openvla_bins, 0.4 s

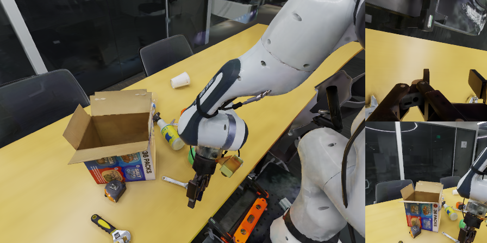R 41 266 713, -22 96 19, -46 7 -88, 58. Camera 780, 0 -74 -67

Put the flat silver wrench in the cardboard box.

120 100 164 188 116 123 164
